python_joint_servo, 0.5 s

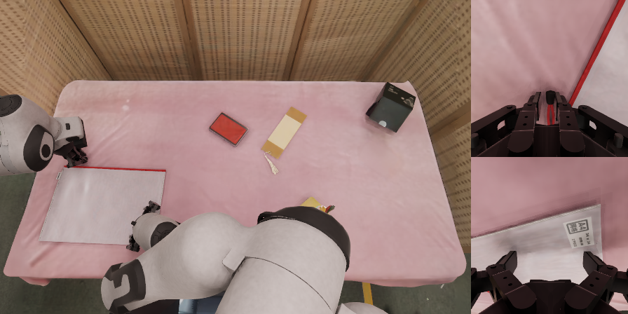R joints 31 41 32 -130 33 200 80, 321 270 17, 18 48 -86, -95 32 -1, 85. L joints 46 35 -20 -117 23 149 32, 531 504 22, 0 1 -100, -93 -38 0, 18. Camera 237 -19 870, 35 0 -94, 4 -100 2
right.servo_j([0.537, 0.720, 0.562, -2.271, 0.571, 3.492, 1.399])
right.gripper.move(0.085)
left.servo_j([0.808, 0.611, -0.345, -2.045, 0.403, 2.593, 0.566])
left.gripper.move(0.018)

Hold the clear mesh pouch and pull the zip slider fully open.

right.servo_j([0.529, 0.683, 0.566, -2.304, 0.584, 3.466, 1.403])
left.servo_j([0.859, 0.526, -0.399, -2.055, 0.345, 2.516, 0.637])
left.gripper.move(0.058)
